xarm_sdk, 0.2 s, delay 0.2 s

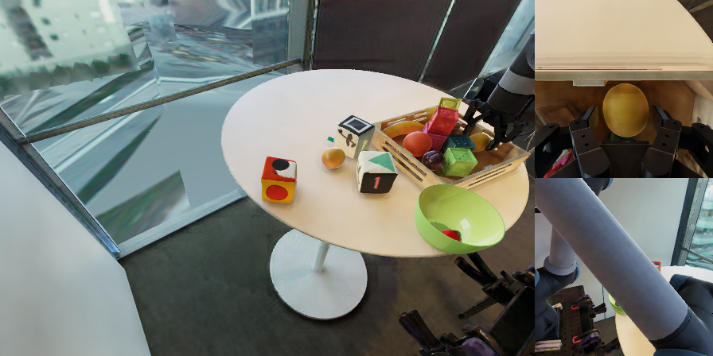R 481 -377 46, 0 0 -100, -99 17 0, 62. Camera 320 451 501, 58 -38 -72, -55 -84 0
arm.set_servo_cartesian([481.2, -376.6, 46.0, 179.9, 0.1, -99.7])
arm.set_gripper_position(618)

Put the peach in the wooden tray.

arm.set_servo_cartesian([480.7, -376.3, 54.2, 179.9, 0.1, -99.7])
arm.set_gripper_position(621)
